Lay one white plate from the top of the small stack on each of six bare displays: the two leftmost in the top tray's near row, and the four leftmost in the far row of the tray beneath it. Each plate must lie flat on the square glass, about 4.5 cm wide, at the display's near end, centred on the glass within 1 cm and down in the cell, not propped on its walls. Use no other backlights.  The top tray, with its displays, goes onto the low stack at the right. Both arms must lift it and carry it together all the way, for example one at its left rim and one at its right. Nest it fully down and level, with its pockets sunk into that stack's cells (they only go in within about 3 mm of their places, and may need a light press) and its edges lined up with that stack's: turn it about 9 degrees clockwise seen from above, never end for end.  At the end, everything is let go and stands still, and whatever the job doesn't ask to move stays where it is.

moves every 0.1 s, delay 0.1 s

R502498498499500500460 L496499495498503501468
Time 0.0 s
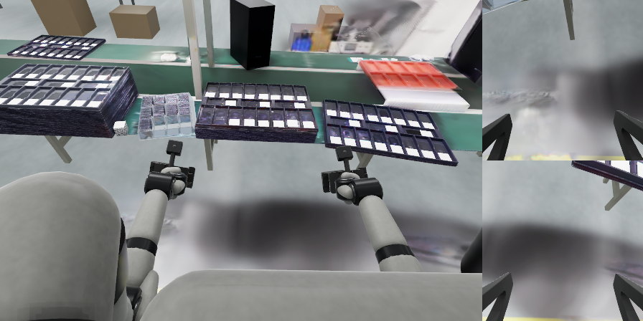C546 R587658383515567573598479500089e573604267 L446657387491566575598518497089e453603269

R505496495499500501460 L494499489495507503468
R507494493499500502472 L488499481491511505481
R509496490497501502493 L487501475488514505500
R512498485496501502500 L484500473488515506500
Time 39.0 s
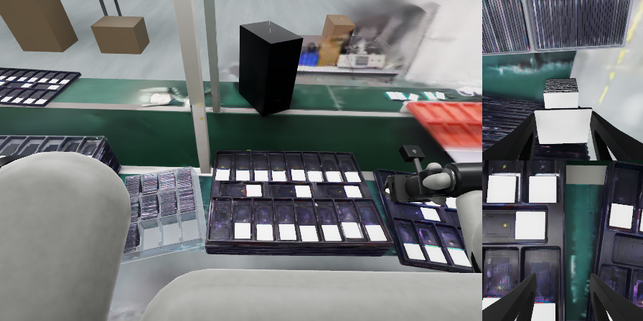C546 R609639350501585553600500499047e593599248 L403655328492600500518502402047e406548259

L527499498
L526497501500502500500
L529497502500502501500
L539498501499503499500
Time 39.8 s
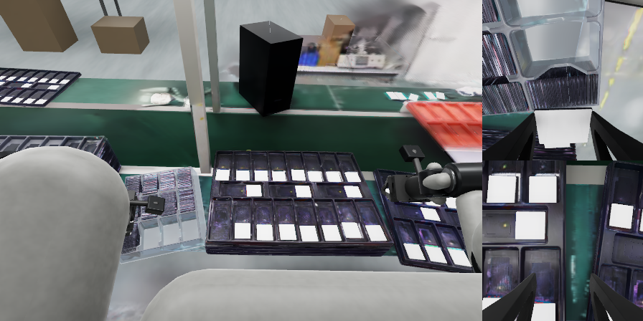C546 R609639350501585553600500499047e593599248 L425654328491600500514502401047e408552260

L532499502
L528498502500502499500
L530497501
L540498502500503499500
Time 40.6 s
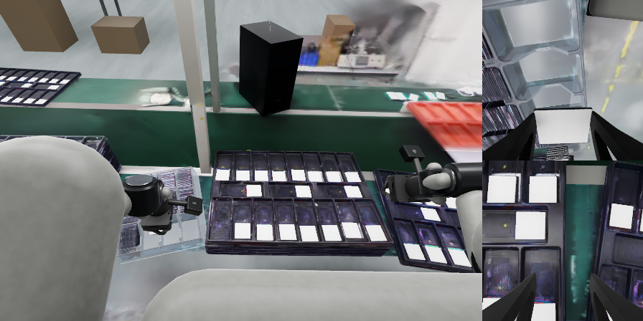C546 R609639350501585553600500499047e593599248 L449654329491600500509501400047e413562265

L530498502
L526497503
L531497502500502501500
L542499501499503499500
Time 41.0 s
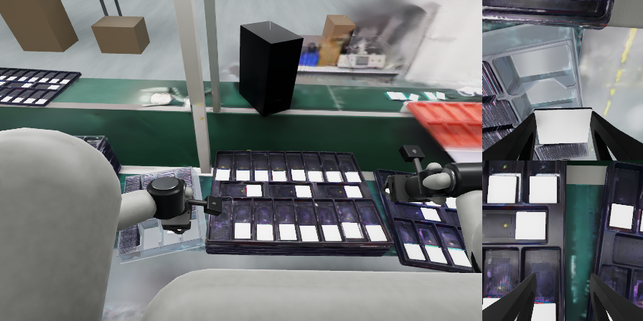C546 R609639350501585553600500499047e593599248 L464654329491600501505501400047e418568270

L529498503
L525497504501502500500
L528498501
L536499500499503499500
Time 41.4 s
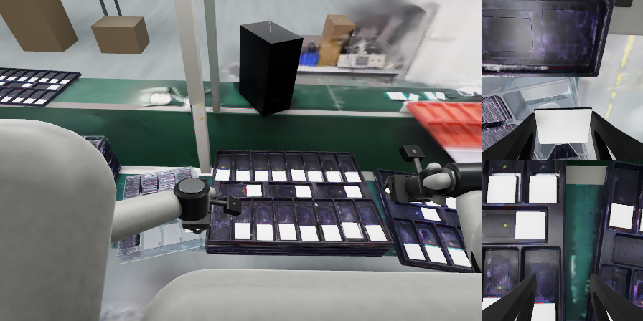C546 R609639350501585553600500499047e593599248 L474653330491600501503501400047e423571274

L530497504
L520500503
L516504500500501501500
L515505499
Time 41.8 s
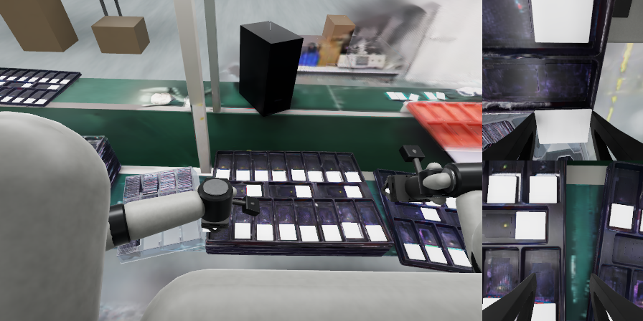C546 R609639350501585553600500499047e593599248 L485653330492600501501501400047e429575279

L513502500
L509501501
L507502499500501500500
L503504499
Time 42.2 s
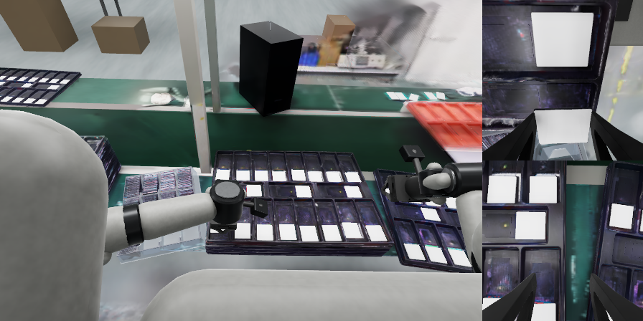C546 R609639350501585553600500499047e593599248 L489655331492600501500501400047e433577281

L501507499
L499508499
L501508498
L500504501
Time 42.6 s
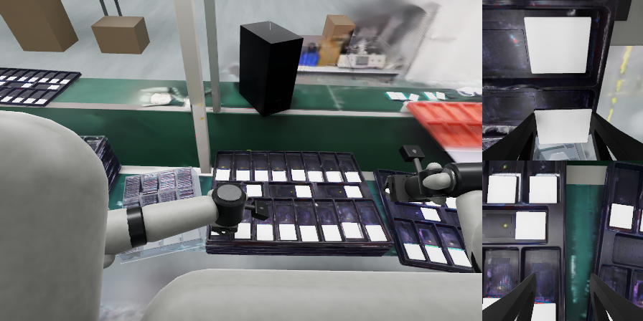C546 R609639350501585553600500499047e593599248 L490657330492600500500500400047e433578281

hold
hold
hold
hold
hold
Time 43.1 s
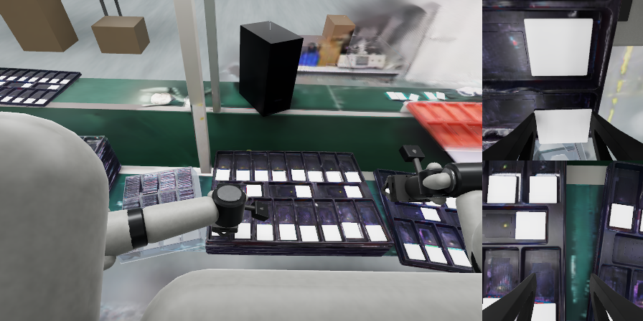C546 R609639350501585553600500499047e593599248 L490658330492600501500501400047e434578280

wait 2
L500503500
L501506500
L501504499
L502504499
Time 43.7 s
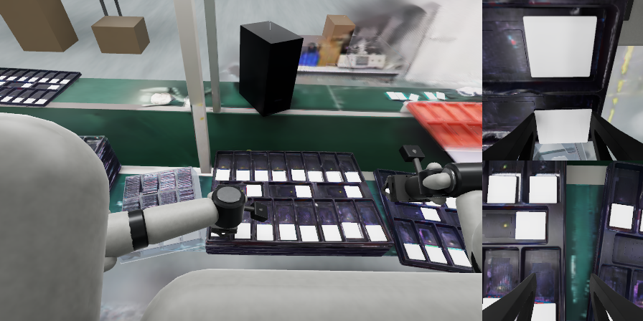C546 R609639350501585553600500499047e593599248 L489659330492600501500501400047e434579280

L502505501
L502506500
L502504499
L501503500
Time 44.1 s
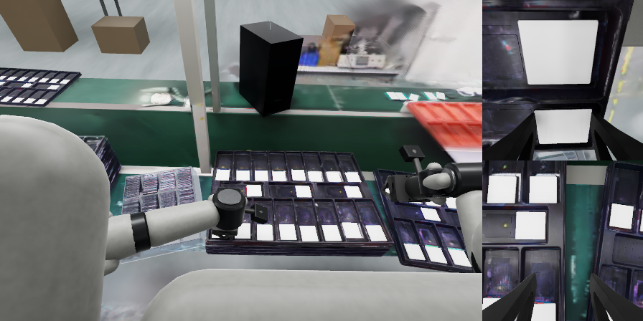C546 R609639350501585553600500499047e593599248 L490661330492600501500501400047e435580280

L501502501
hold
hold
hold
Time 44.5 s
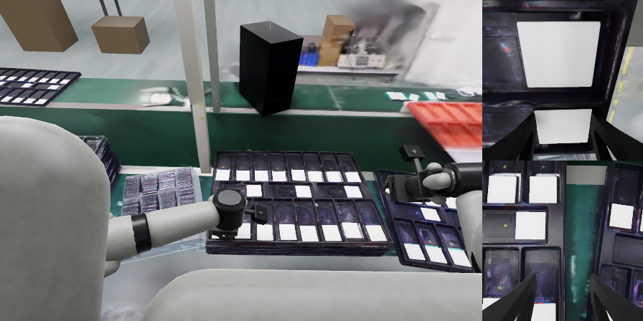C546 R609639350501585553600500499047e593599248 L490662330492600501500501400047e435581279

hold
L501500500500501500514
L501500500500501500505
hold
L500500498
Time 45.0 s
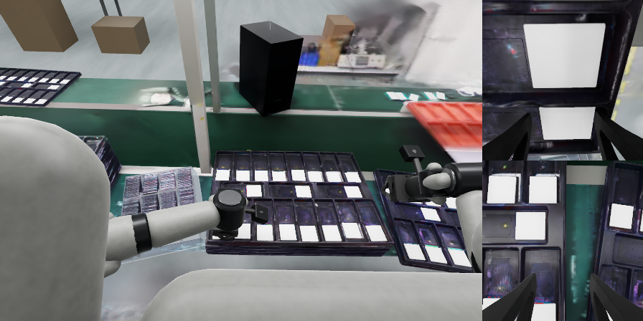C546 R609639350501585553600500499047e593599248 L490662331492600502499502400054e435581280

hold
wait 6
R500501501 L500489500
R500501502 L500478500
R500502503499500501500 L497472509505495498500
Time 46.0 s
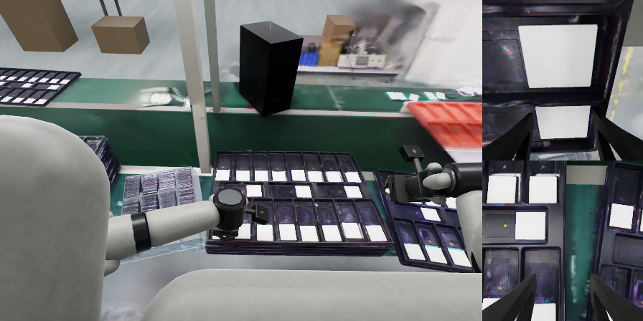C546 R609639350501585552600500499047e593599248 L490660330492600501499501400052e434580280

R499503503 L493473516509490497500
R499502505 L490484519512487496500
R499501506 L491495519513486495500
R499502507 L491501517512486494500
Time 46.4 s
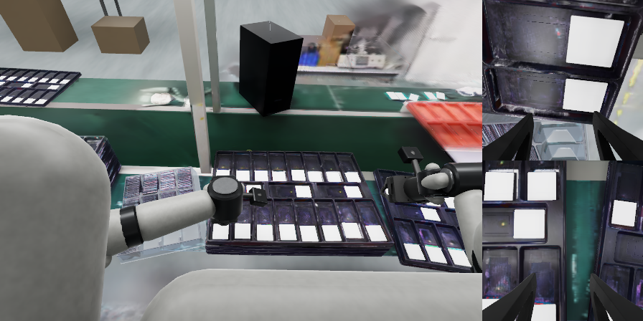C546 R609641351500586551600501499047e593599249 L489650337497599513512513402052e432579278

R499502507500499499500 L492501515512486494500
R500502508499500499500e505494508 L492500516512485494500
R500502509 L494500516512485494500
R500502510 L496499516512485494500
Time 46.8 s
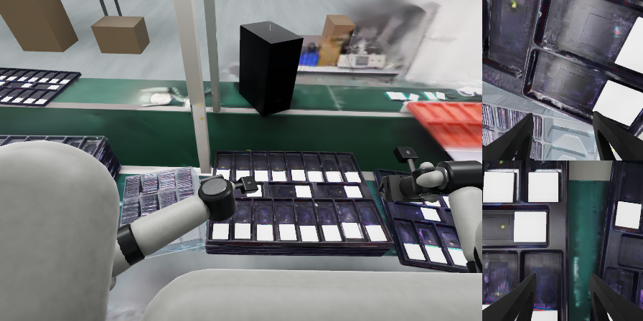C546 R608643353500587550600501499047e593598251 L485650345501595530533528410052e433588270

R500503510499500500500 L497499517512485493500
R500504509 L496500516511484493500
R501502510 L496500516509483493500
R500504511499500499500 L499500514506483492500
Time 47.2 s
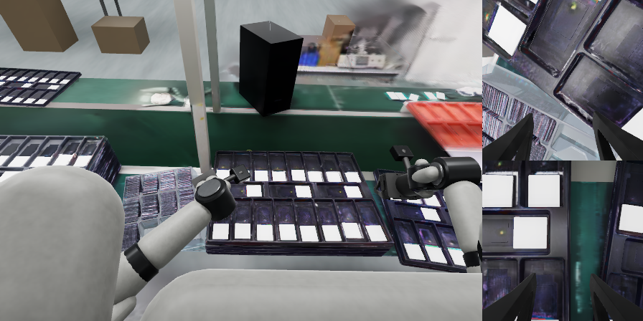C546 R608645356499588548600501499047e594597255 L482649352501589545555537425052e440599262

R499506512 L498499515505482492500
R500504513499500499500 L498501512502481492500
R500502513 L500503510499481491500
R499503512 L500501510498482491500
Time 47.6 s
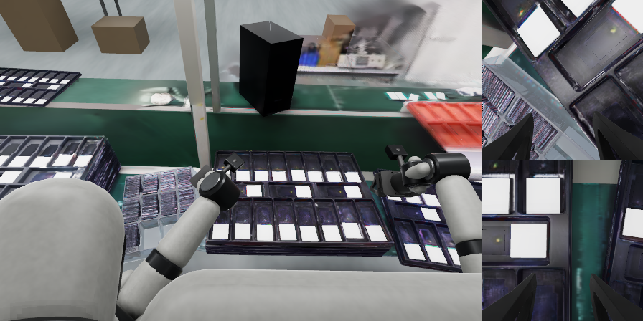C546 R608648359499589546600501500047e594595259 L481649358499587549575533443052e453606260

R499503511500500499500e502493511 L499500510498482491500
R500504509e503492511 L500502508497482491500
R499502510499499500500 L500503507496482491500
R502501509 L501502507497482491500
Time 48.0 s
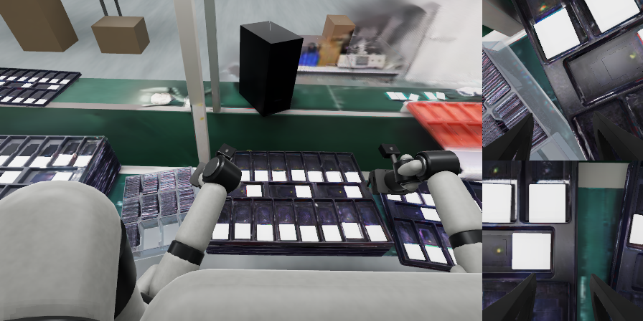C546 R606650362499590545600501500047e594594263 L481650362499589546590521462052e466608263

R500501509 L500501508497481491500e542498511
R499501508500500500500 L501502507497481491500
R500502507 L501502507497482491500
R498501508 L501502506497485493500
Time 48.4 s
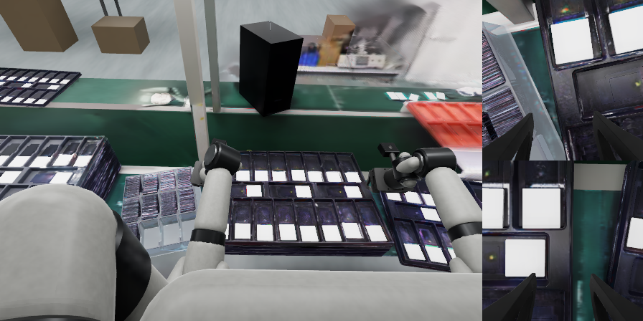C546 R607651364500590543600500500047e594592266 L480650365499591542599508486052e481607267

R498501507500500500500 L500502505497487494500
R498503504 L501503503499493497500
R499504503 L499505501
R499506502 L498508499
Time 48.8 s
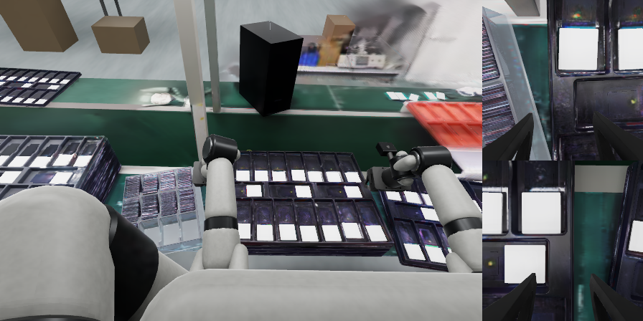C546 R607653366500590543600500499047e593591268 L481651367500592540600500499052e490604271

R498505502 L498509497e510498499
R497502503 L498504497e509498500
R498500503 L500501498
R498499503
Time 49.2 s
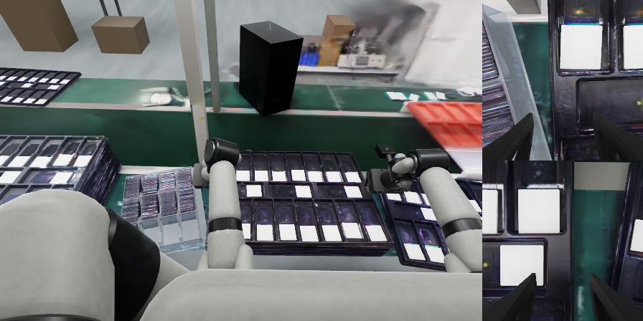C546 R607655366500591543600500499047e593592268 L480653367499592540600501499052e492604271

R498499503
R498499502
R498499501
hold
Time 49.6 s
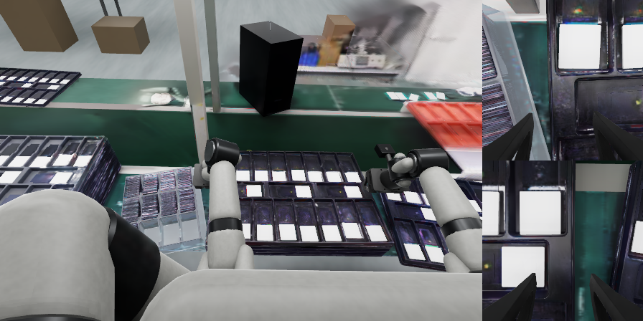C546 R607654366500590543600500499047e593592269 L480654366500592539600501499052e493604271

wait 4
R499505501 L501506501
R497509502501499500500 L502511501
R497510501 L502511500
R499509499 L501509499
R501509498 L501507501
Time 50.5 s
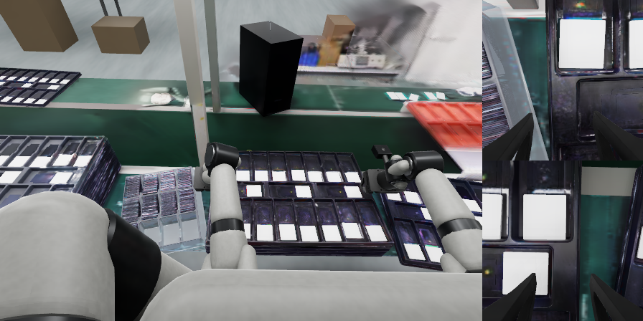C546 R606657367500590544600500501047e592592269 L480657367499592539600501500052e494603271

R500508499 L501508500
R500507499 L501507500
R500506500 L501506500
R500505500 L501506500
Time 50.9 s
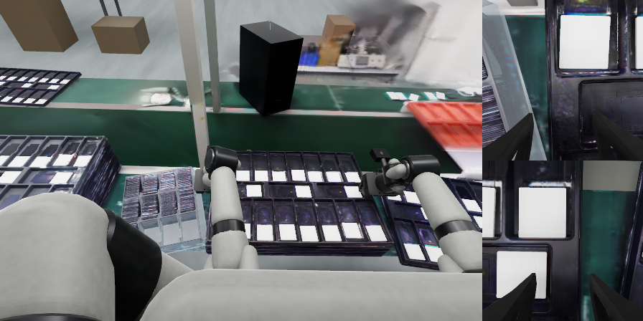C546 R606660367499590544600500500047e592592269 L481660367499592539600501499052e495603270

R500503500 L501504500
L500502499
hold
hold
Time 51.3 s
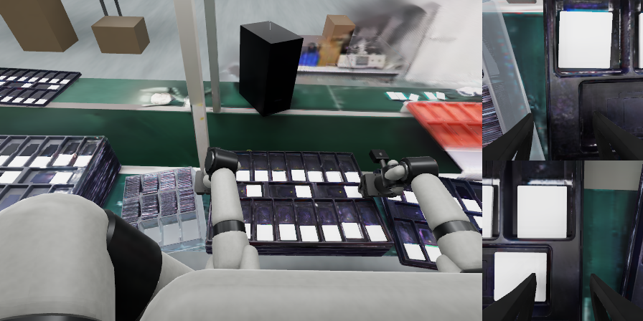C546 R606661367499590544600500500047e591592269 L481661367499592539600501500052e495603270

hold
R501500500500500500460 L501500500500500500460
R502500500500500500460 L501500500500500500460
R501500500500500500467 L501500500500500500463
R501500500500500500477 L500500500500500500477
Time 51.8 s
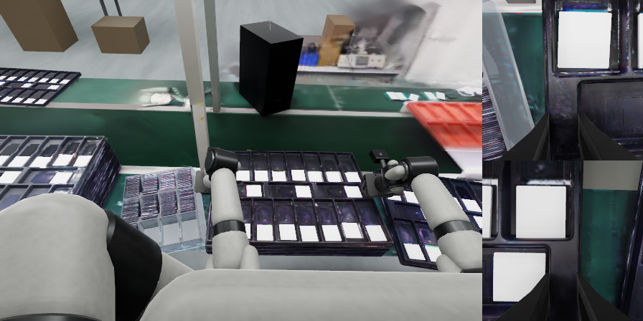C546 R606661367499590544600501500023e591592269 L481661367500592539600501500024e495603270

R501500500500500500477 L500500500500500500477
R501500500500500500477 L501500500500500500477
R501495500 L501495500
R500491500 L500491500
R500485500 L501485500
R499481499 L502481501
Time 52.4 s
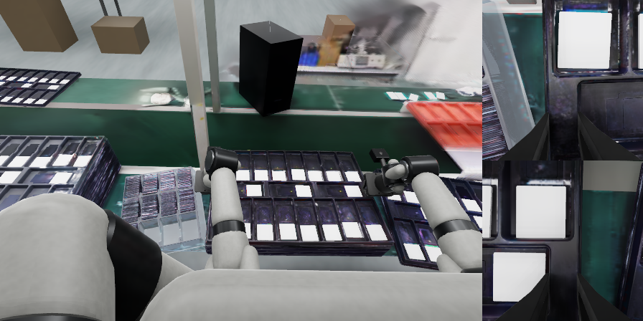C546 R606659367499590544600500501023e592592269 L481660366499592539600501500024e495603270

R499481499 L502480501
R498481500 L501479503
R498488500 L501486504
R499494500 L501493504
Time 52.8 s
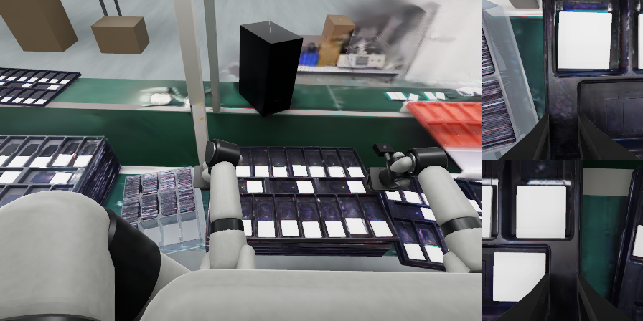C546 R606653367499590544600500501023e593591269 L481654366499592539600501500024e493604270

R499498499 L502496502
R499498499 L502496502
R498498500 L502496503
R499498500 L502496502
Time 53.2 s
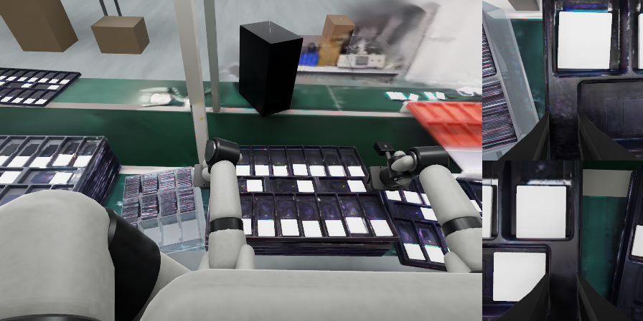C546 R606653367499590544600500501023e593591268 L481653366499592539600501500024e493604271

R500499500 L501497502
L501498502
L501498501
L501499501
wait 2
B500496499
B501491498
B501486498
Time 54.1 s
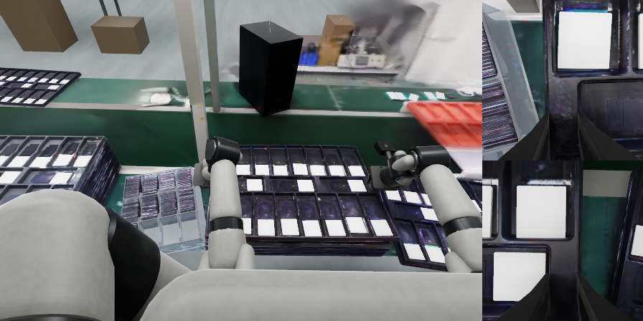C546 R606652367499590544600501501023e594591268 L481653366499592539600501500024e493604271

B501482497
B501481497
B500480497
B500481497
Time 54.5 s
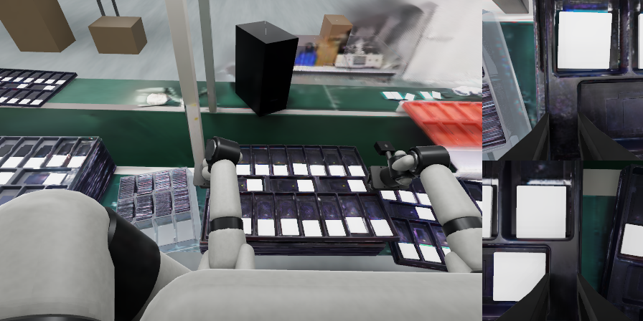C547 R608653368499590544600501501023e595592269 L483653367499592539600501500024e495604272

B500481497
B500481497
B500480497
B500480497
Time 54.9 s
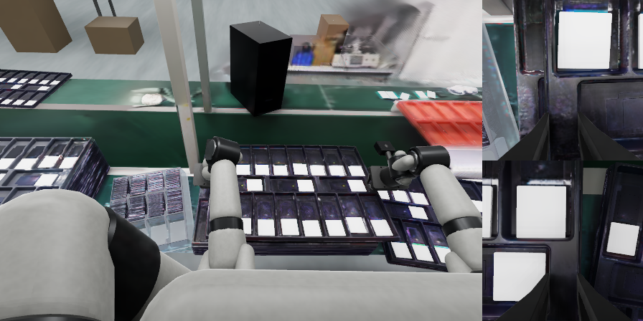C547 R608649370499590544600501500023e595588271 L483649370500592539600501499024e494600274

B500480497
B500480497
B499481497
B499481497
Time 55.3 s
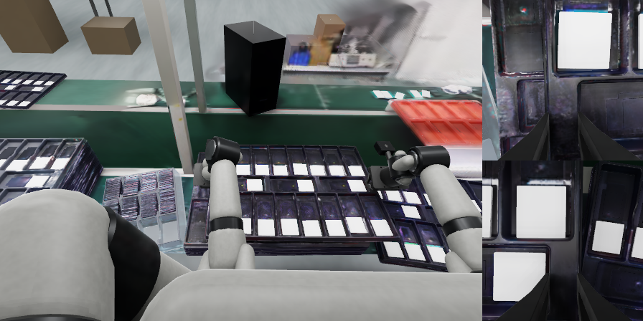C547 R609651369499590544600501501023e597590271 L484651368499592539600501500024e496602273

B499481497
B499481497
B500480497
B500480497
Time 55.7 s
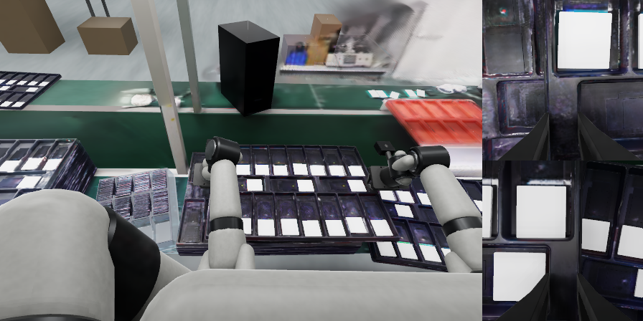C546 R602651369499590544600501501023e589590271 L477652369499592539600501500024e489602273

B500480497
B500480497
B499481497
B499481497
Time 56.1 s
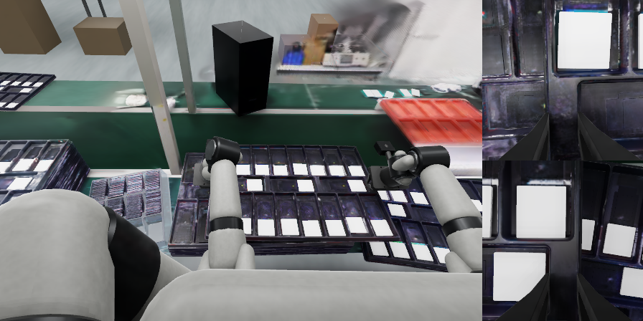C546 R608650370499590544600501501023e596589271 L483651369499592539600501500024e495601273

B499481497
B499481497
B500481497
B500481497
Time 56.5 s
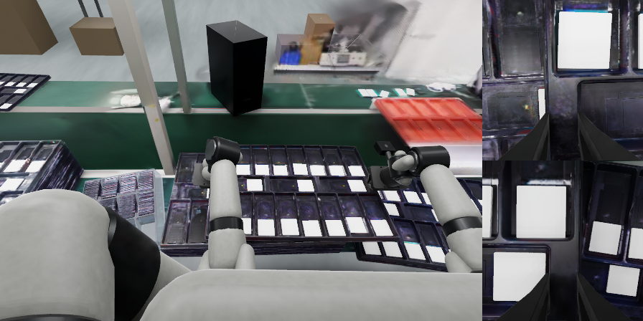C546 R608649369499590544600501500023e594588271 L482649369500592539600501499024e494600274

B500480497
B500480497
B499480497
B499480497
